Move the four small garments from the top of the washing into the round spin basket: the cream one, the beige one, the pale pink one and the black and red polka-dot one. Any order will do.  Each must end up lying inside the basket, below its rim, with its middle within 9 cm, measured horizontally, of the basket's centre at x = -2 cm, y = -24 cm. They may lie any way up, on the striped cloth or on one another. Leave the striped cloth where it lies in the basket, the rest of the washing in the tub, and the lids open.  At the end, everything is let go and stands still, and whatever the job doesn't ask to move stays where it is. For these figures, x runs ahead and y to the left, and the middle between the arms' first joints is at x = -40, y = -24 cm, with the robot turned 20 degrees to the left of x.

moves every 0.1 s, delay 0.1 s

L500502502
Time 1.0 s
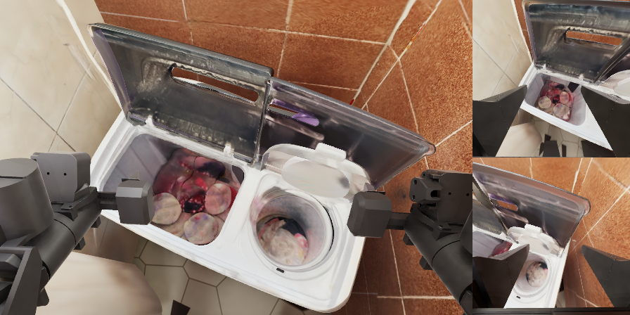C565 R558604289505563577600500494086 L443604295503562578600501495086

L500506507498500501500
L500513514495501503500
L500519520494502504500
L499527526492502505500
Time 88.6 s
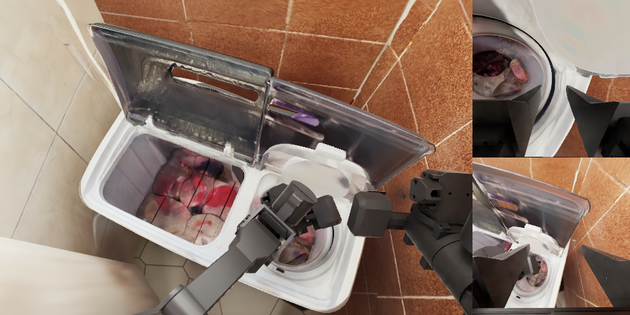C565 R558604289505563577600500494086 L540664290562573530573433511040

L474477494508511511520
L475476494509511511510
L474477494508510511519
L475477494508510511510
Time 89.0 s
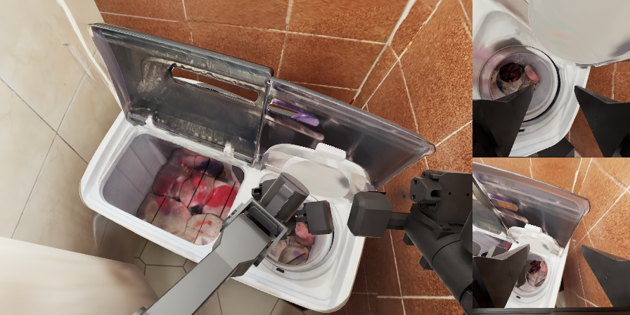C565 R558604289505563577600500494086 L529653288554579530584447490067

L479480495507508509515
L482482495506507507506
L487488497504505505508
L492492498502504503500
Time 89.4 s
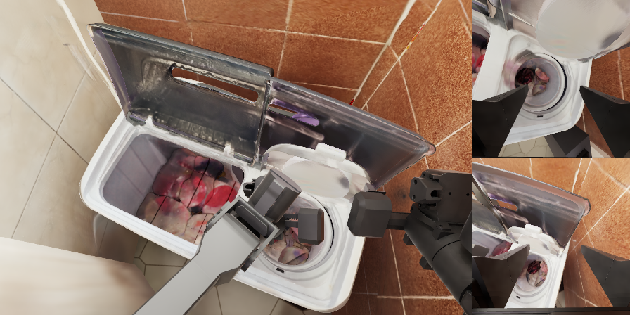C565 R558604289505563577600500494086 L521646286549582531587457477082

L497497499
hold
hold
hold
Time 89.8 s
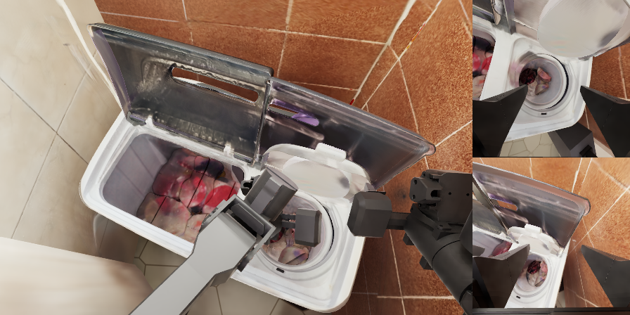C565 R558604289505563577600500494086 L520646286548582530588458476084

hold
hold
hold
hold
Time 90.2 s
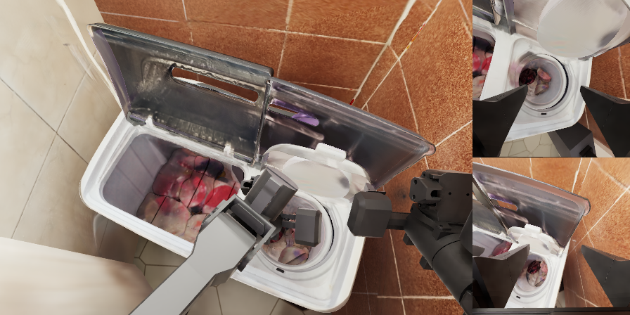C565 R558604289505563577600500494086 L520645286548582530587458476084

hold
hold
hold
hold
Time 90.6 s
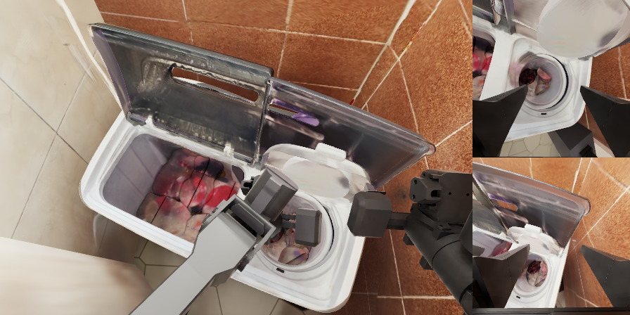C565 R558604289505563577600500494086 L520645286548582530587458476084

hold
hold
hold
hold
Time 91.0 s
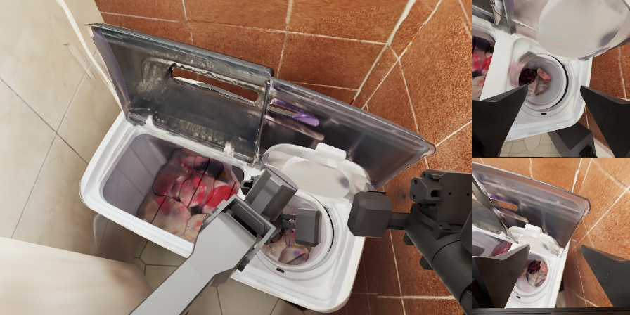C565 R558604289505563577600500494086 L520645286548582530587458476084

done
